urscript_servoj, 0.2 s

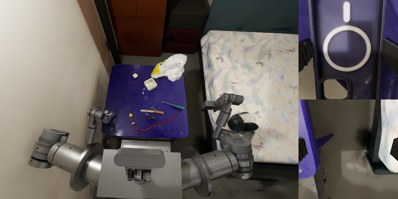R joints 121 -61 -70 -103 9 139 -8, 422 -528 187, 3 0 -100, -1 -100 0, 96. L joints 81 98 -88 -105 10 103 25, 370 371 42, 20 -16 -97, -65 -76 0, 77. Camera -28 -27 1398, 40 1 -92, 5 -100 1
servoj([2.1153, -1.0596, -1.2237, -1.7990, 0.1570, 2.4276, -0.1341]) # right
rq_move(0) # right
servoj([1.4071, 1.7134, -1.5446, -1.8384, 0.1659, 1.7998, 0.4380]) # left
rq_move(51) # left

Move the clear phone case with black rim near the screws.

servoj([1.3962, 1.7114, -1.5355, -1.8267, 0.1533, 1.7988, 0.4320]) # left
rq_move(64) # left
